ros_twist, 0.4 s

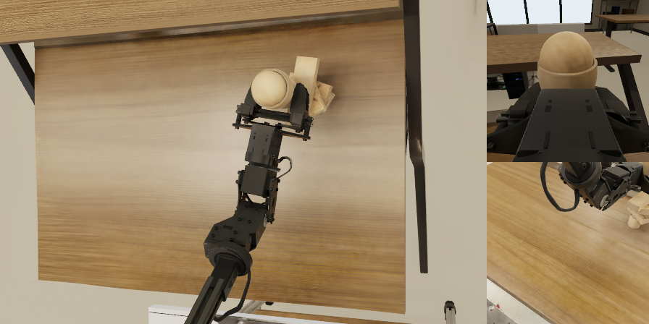R 420 -79 131, 97 -20 -12, -21 -98 0, 43. Camera 343 -265 807, -2 33 -94, -3 -94 -33

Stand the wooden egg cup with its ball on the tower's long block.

twist: {linear: {x: 0.007, y: -0.020, z: -0.007}, angular: {x: -0.02, y: 0.00, z: -0.01}}
gripper: {position: 0.036}
